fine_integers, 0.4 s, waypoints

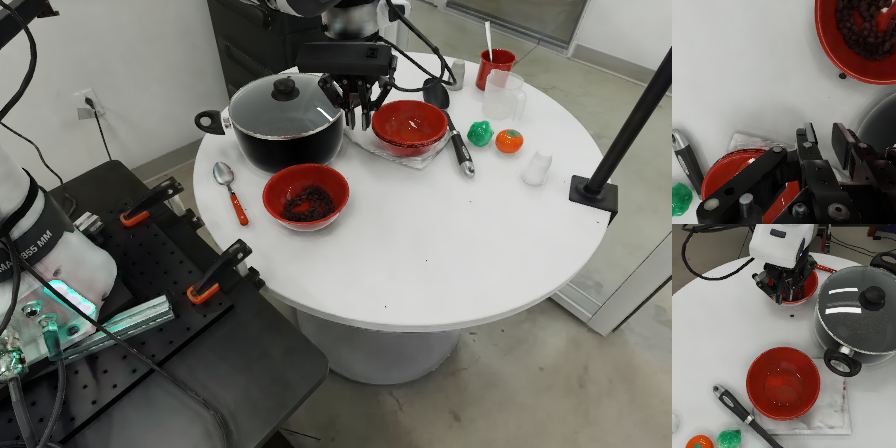R 524 -59 149, 2 -6 -100, -47 88 -6, 21. Camera 60 -468 576, 46 47 -75, 69 -72 -3
52381,-5942,14920,-7570,30387,-1001,2085

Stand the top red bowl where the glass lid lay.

65412,-11537,13845,-1822,31318,-1734,2144
